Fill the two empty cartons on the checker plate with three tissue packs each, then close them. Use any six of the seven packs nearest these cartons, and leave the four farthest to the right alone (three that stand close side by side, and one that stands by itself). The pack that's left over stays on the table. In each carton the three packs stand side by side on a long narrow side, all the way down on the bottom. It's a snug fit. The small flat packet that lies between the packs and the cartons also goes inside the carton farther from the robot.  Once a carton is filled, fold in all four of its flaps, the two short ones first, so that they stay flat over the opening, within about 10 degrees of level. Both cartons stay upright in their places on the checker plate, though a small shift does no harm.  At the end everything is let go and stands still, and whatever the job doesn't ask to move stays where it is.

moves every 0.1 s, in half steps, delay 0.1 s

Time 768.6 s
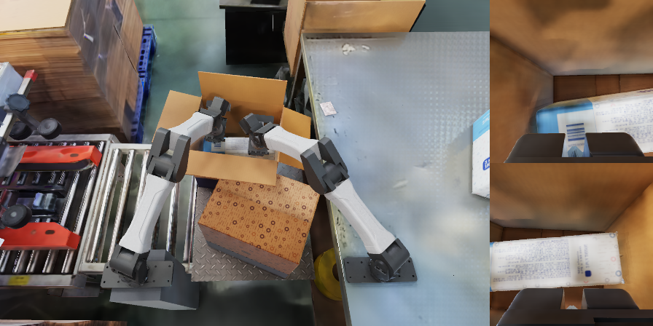C562 R512759397500588547600504491000 L472758412500590543599506487000

L500506497
L500506497
L500506497
R508500524508502497500 L491508469487500502500
R515500546518502494500 L483508438478498504500
R520500566527502492500 L474510412468498504500
R519496571528502494500 L476508413468498504500
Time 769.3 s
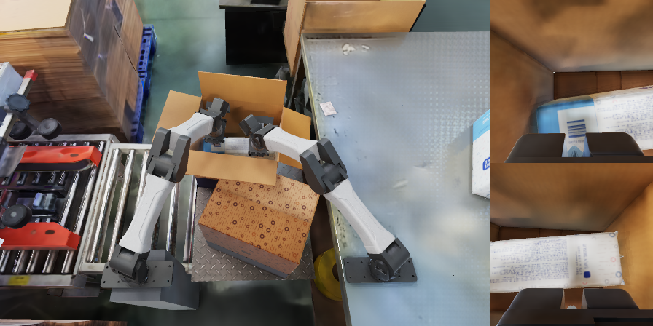C562 R513762398502587548600502492000 L470762407498593536599508486000

R516488574529502495500 L485494434476498501500
R509486561524502499500 L497492472490498497500
R501484547518502501500 L504502492498496494500
R497484535514502502500 L506516501501496494500
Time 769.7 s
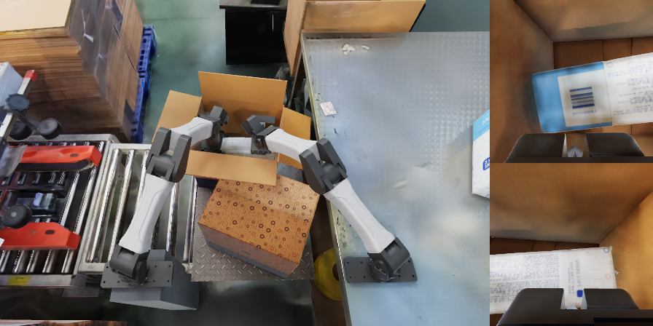C562 R516764404504584555600501491000 L468765399495596526598509485000

R497488530511502502500 L505530504
R498490527511502502500 L503536508503496498500
R499490526511502502500 L503544510506498498500
R499488526510502500500 L504542515506498498500
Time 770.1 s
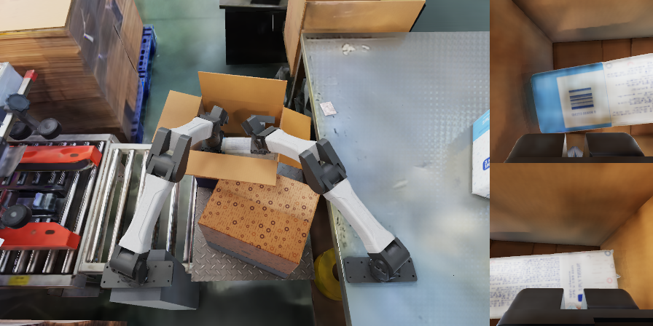C562 R516765405504583555600501491000 L468766399496596527598509485000

R500486523510502500500 L503536518507498500500
R500492523510502500500 L503526518507498500500
R500496523508502501500 L506518521508498497500
R502508516507500500500 L505516524509498498500
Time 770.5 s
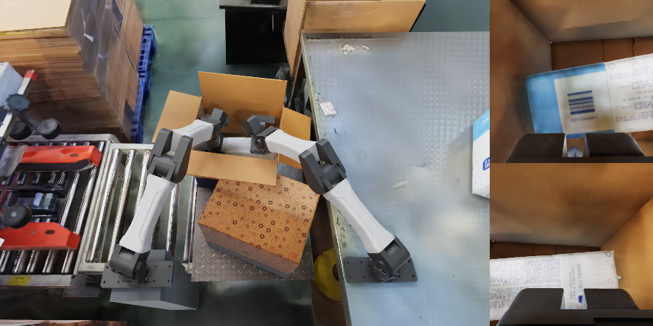C562 R515765405504583556600501491000 L468769400496596528598508485000

R506522511503500498500 L505516524509498498500
R514540495496500495500 L505518526510498497500
R523556480491500492500 L503518528510498497500
R527564469487500490500 L506514538515496496500
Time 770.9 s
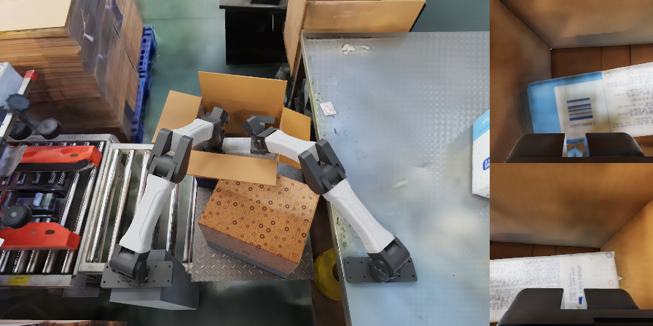C562 R516766405504583556600501491000 L469768403497595531599508485000

R533574460483498488500 L509510548521496494500
R535574463483498488500 L509506558526496495500
R535574466485498486500 L512502572532496493500
R536574468485498486500 L513502580537498492500
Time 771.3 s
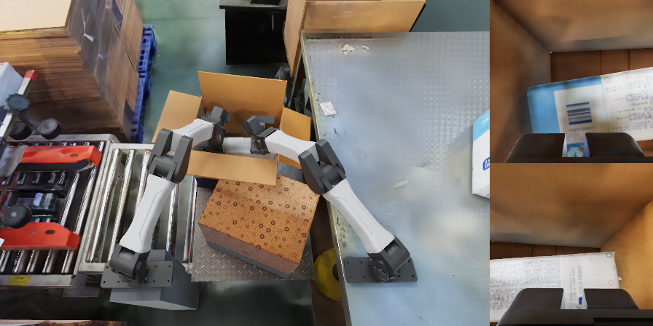C562 R515766406504582557600501491000 L469768404498595532599507486000

R537574469486498485500 L515502586540498493500
R539576468486498485500 L518500587540500493500
R540576467486500485500 L518498584540500493500
R543576467485500484500 L523496583538502491500
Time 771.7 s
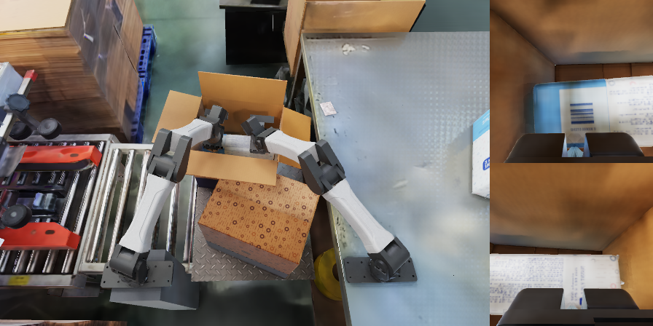C562 R515766407503581558600502492000 L469768409498592540599508487000

R545578466485500484500 L526494583538502491500
R545578466484498482500 L526494581538502491500
R546578465484498482500 L529492581538502491500
R549578465486498481500 L534492582538504491500
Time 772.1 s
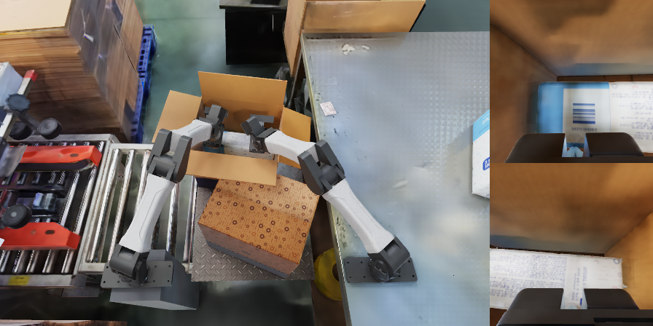C562 R514766408503580560600503492000 L469768414498588547599509488000

R551578464486500481500 L540492580540504490500
R552580463483500480500 L543494573537504489500
R553580460481500479500 L544496565534504489500
R552578456480500480500 L535498546524504489500
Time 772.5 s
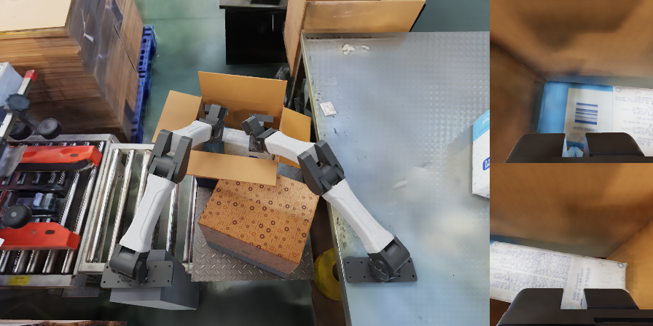C562 R513766410502578563600504492000 L469768420497583555599510489000

R552576453480500480500 L529498531517504490500
R548564461481502482500 L516508501501502492500
R544550469485502484500 L505520474489502496500
R544548472485502484500 L503522470486502495500
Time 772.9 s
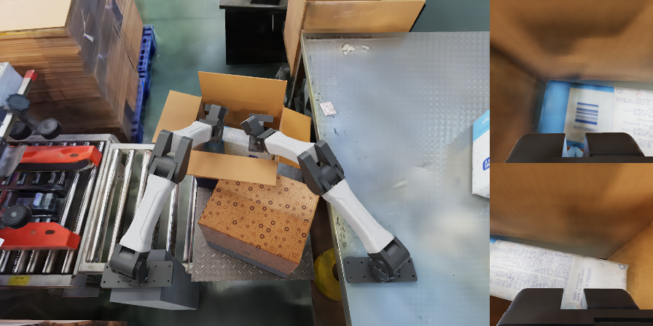C562 R513766410502578563600504492000 L469768421497583556599511489000

R535524486492502486500 L506518455482502496500
R529502498497504490500 L507512447479502499500
R525490506501504492500 L506510445480502500500
R525484506501504492500 L505484461484500499500
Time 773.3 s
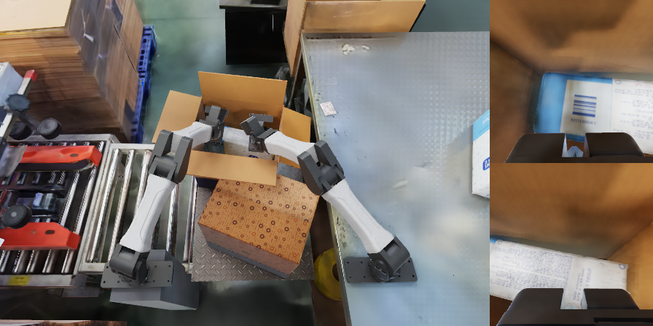C562 R513766410502578563600504492000 L469770417498585552599510487000

R525480506501504492500 L507462477492500499500
R525476506501504492500 L510442490
R523472507501504492500 L514432499
R523470507501504492500 L514432502504500495500
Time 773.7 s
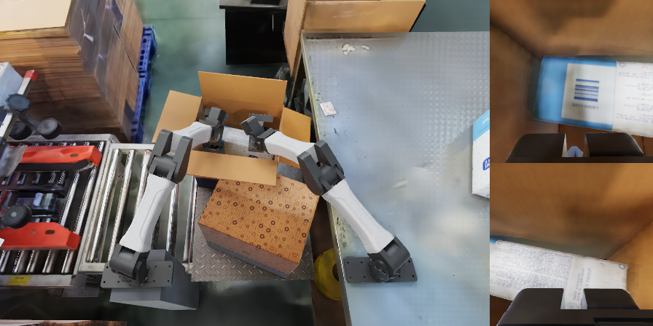C562 R513766410502578563600504492000 L468769414497588547598511486000

R523468507502504493500 L514442502504500495500
R524466509502504493500 L512452496
R524464509502504493500 L511460494
R524462509502504493500 L508460491
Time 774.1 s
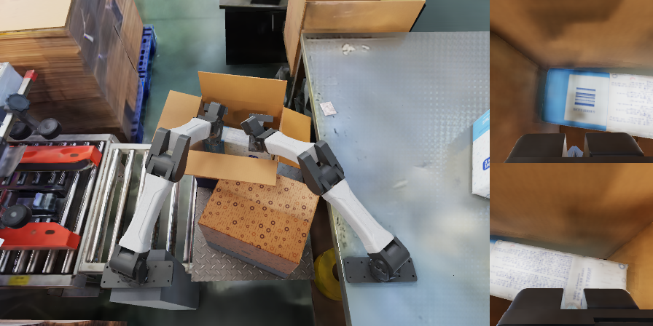C562 R513766410502578563600504492000 L468764415498587549599510487000

R523460510502504493500 L508460491
R522460509502504493500 L511460494
R523460510502504493500 L512462496
R523460510502504493500 L512466496
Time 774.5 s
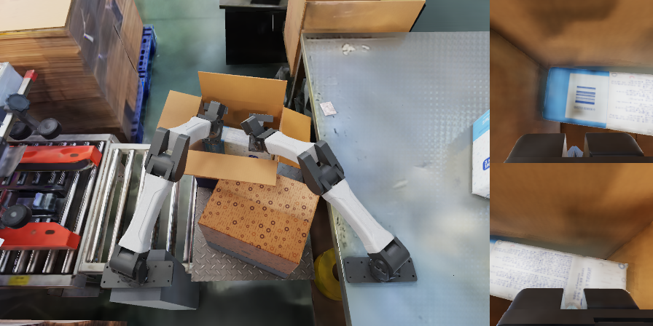C562 R513766410502578563600504492000 L468763415497588548599510487000

R522460509502504493500 L510468497
R522460509502504493500 L512466499
R523460510502504493500 L512470499
R520462510502504493500 L510482497
